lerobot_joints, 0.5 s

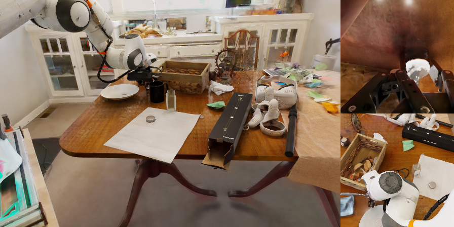R joints 23 66 5 -70 -4 160 -12, 745 369 18, 33 18 -93, -62 78 -7, 38. Camera 135 -682 470, 51 72 -46, 80 -60 -4
{"j1.pos": 22.8, "j2.pos": 66.1, "j3.pos": 4.6, "j4.pos": -69.8, "j5.pos": -4.5, "j6.pos": 159.8, "j7.pos": -11.8, "grip.pos": 44}

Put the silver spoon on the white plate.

{"j1.pos": 21.7, "j2.pos": 60.5, "j3.pos": 5.1, "j4.pos": -79.7, "j5.pos": -4.4, "j6.pos": 166.0, "j7.pos": -12.2, "grip.pos": 1}
